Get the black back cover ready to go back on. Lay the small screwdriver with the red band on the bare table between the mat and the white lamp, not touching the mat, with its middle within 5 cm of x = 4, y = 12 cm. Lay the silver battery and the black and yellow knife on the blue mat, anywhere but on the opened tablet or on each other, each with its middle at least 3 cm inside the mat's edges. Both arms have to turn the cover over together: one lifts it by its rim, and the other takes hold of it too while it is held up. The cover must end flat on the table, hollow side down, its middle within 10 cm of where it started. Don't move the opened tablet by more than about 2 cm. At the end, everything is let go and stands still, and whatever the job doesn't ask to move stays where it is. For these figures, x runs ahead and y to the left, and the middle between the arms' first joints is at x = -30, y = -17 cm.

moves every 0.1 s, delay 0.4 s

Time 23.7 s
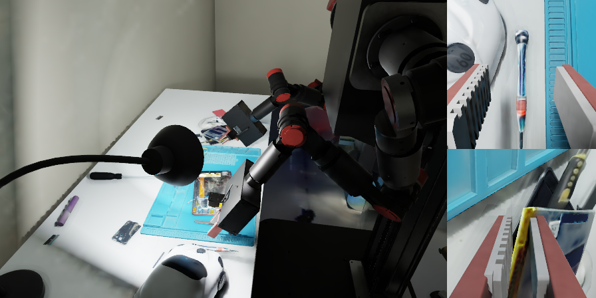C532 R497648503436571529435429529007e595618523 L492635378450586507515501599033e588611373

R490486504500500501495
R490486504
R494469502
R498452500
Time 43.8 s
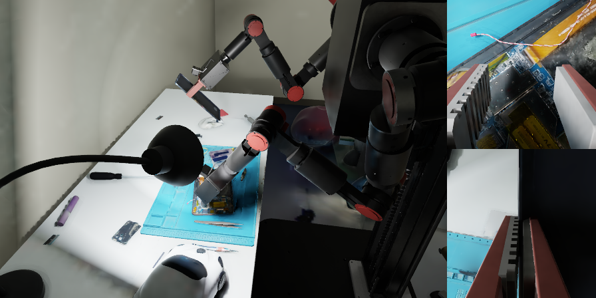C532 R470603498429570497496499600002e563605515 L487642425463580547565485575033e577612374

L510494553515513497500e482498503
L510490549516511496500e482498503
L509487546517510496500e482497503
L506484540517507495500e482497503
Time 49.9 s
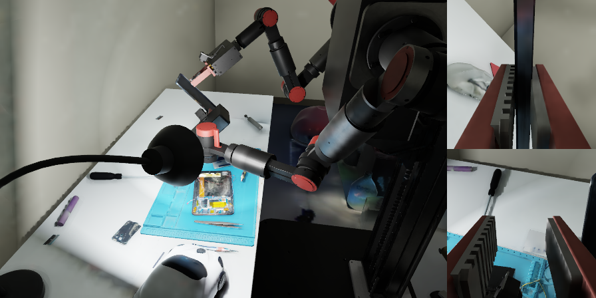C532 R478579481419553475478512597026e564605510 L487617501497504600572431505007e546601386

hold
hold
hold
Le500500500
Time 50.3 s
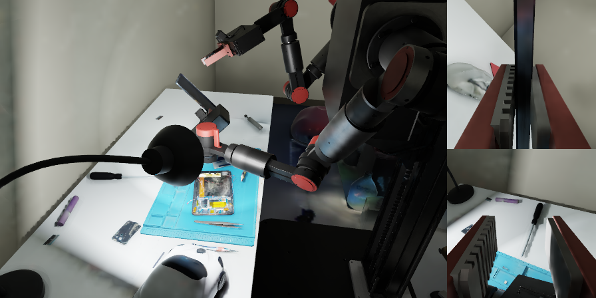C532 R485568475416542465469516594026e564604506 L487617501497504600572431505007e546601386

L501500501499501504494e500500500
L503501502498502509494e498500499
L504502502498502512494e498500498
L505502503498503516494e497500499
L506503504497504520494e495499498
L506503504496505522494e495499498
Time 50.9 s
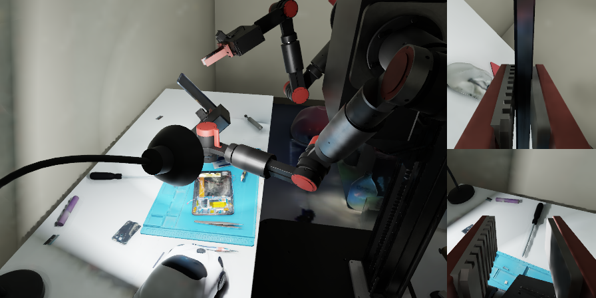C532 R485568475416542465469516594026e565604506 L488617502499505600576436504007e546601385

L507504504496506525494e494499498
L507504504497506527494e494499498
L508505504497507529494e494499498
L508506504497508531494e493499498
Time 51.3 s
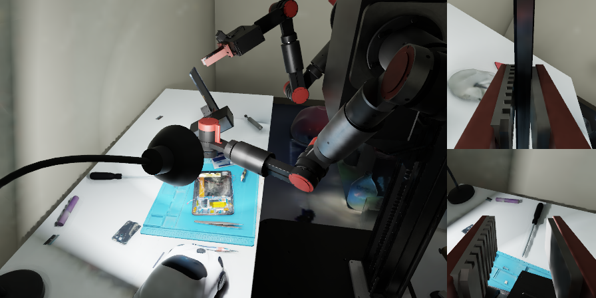C532 R485568475416542465469516594026e565604506 L491618504503510599594466500007e544601385

L508506503497509531494e493498497
L508507503497509532494e493499497
L507508503497510533494e493499497
L507509502497511532494e492498498
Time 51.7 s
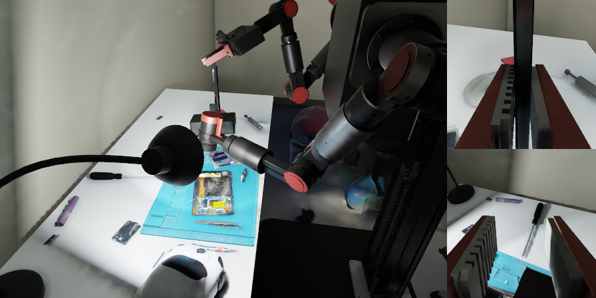C532 R485568475416542465469516594026e565604506 L495620505508517598599505491007e541601384

L507508501498511532494e493498497
L506508500499511531494e494499497
L505509500499511530494e493498497
L505509500499511529494e493498498
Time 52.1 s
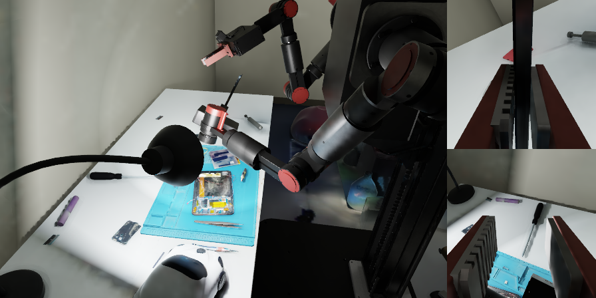C532 R485568475416542465469516594026e565604506 L499624507512526596582551475007e538600383

L505509499498511527494e494498498
L504507499499510524494e494498499
L503507499499510522494e495498499
L502507499499509519494e495497500
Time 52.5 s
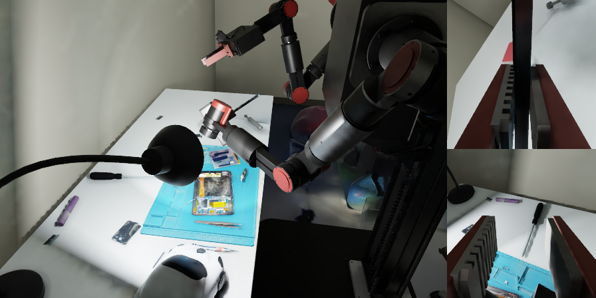C532 R485568475416542465469516594026e565604506 L502629506515536592539584461007e535599382

L501505499500508516494e496498499
L501504499500506513494e497499499
L501503500499504509494e498499499
L501503500499502505494e498499500
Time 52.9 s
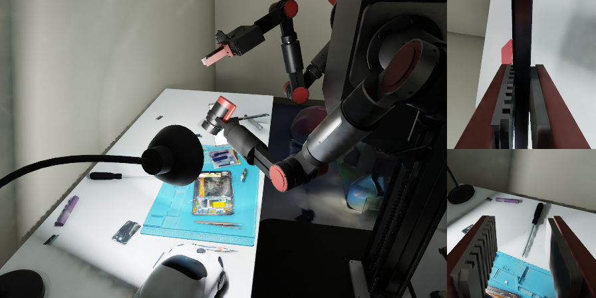C532 R485568475416542465469516594026e565604506 L504632506515542590504590457007e533598381

L500501500e500500499
hold
hold
hold
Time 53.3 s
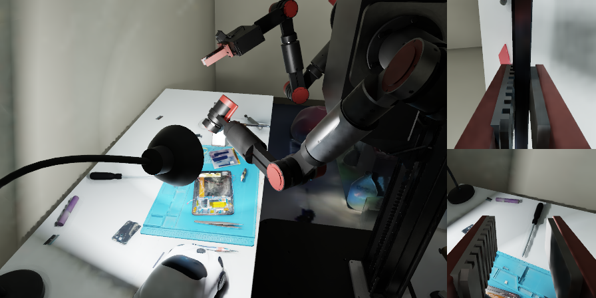C532 R485568475416542465469516594026e565604506 L504634506515544588492590456007e532598381

hold
L500504500
L500509500
L500511500
L500510500
L500510500
L500510500e492497497
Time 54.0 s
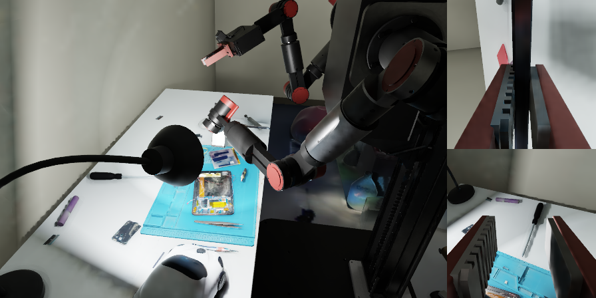C532 R485568475416542465469516594026e565604506 L504637505515545588490589456007e532598381

L500510500e491496497
L499511500
L499507500495501501520
L500503500489501503520
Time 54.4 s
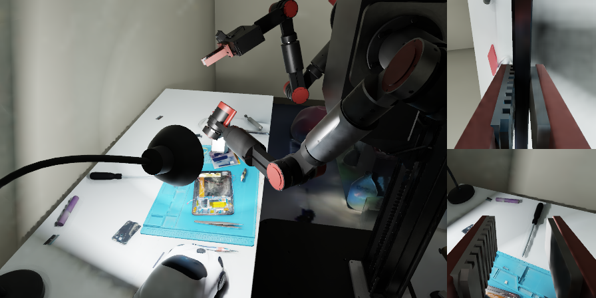C532 R485568475416542465469516594026e565604506 L504640506515544588491590456007e531597381

L499505499489500503513
L499508498491500503500
L499509498491500502500
L500509498491500502500
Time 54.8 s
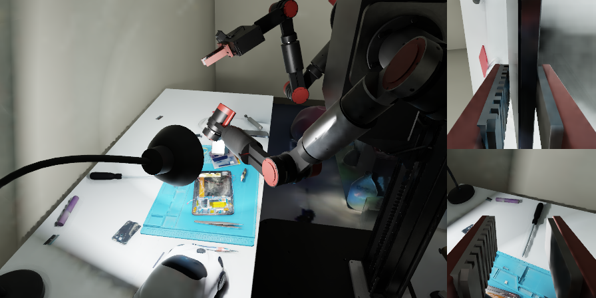C532 R485568475416542465469516594026e565604506 L504644505514554583491584447025e528594382

L499505495495500501500
L498501492
L498498489
L498498486
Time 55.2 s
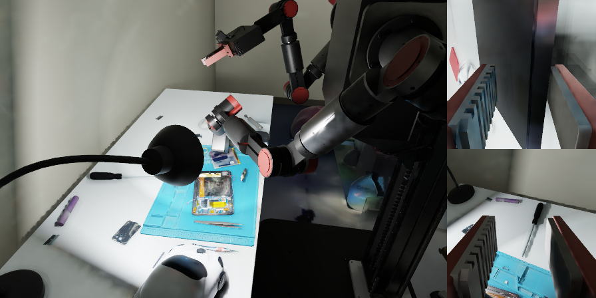C532 R485568475416542465469516594026e565604506 L503648504513564576489577437026e527592384

L498498488
L498497490e506508495
L498490493e507506497
L500482496
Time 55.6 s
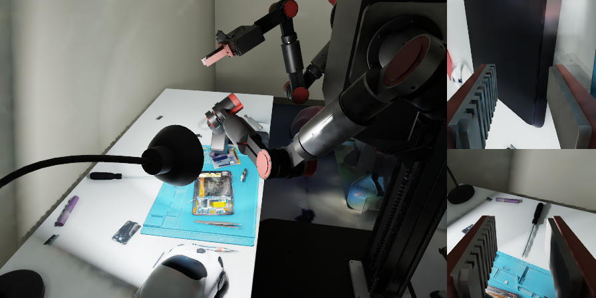C532 R485568475416542465469516594026e565604506 L502646499513564576488577437026e526594381

L500472497
L499464499
L499479500
L500496500
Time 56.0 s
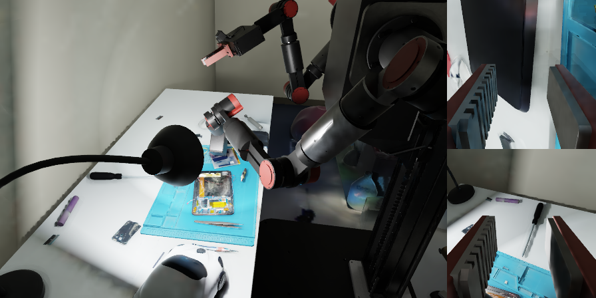C532 R485568475416542465469516594026e565604506 L502641497513564576489577437026e527595379

hold
hold
hold
hold
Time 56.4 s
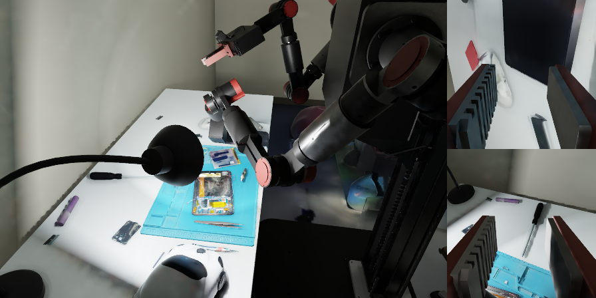C532 R485568475416542465469516594026e565604506 L502633497513564576488577437026e525595379

hold
hold
hold
hold
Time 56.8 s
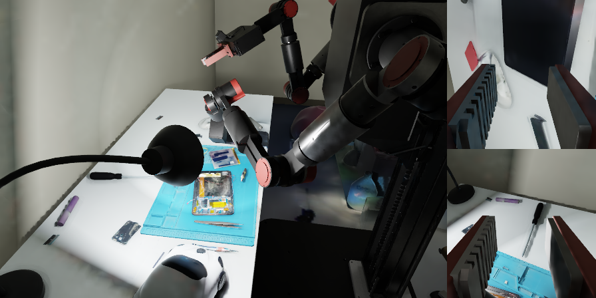C532 R485568475416542465469516594026e565604506 L502633497513564576488577437026e525595379

hold
hold
hold
hold
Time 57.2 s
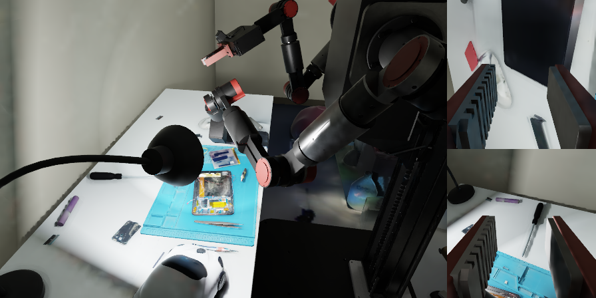C532 R485568475416542465469516594026e565604506 L502633497513564576488577437026e525595379

hold
hold
hold
hold
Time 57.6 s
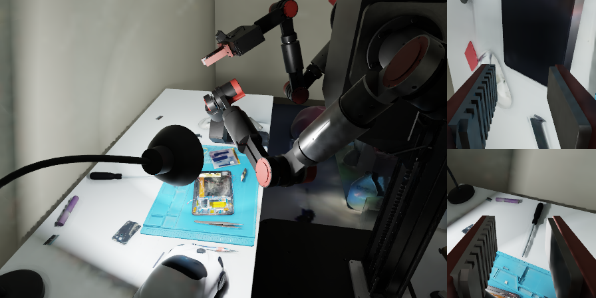C532 R485568475416542465469516594026e565604506 L502633497513564576488577437026e525595379

done
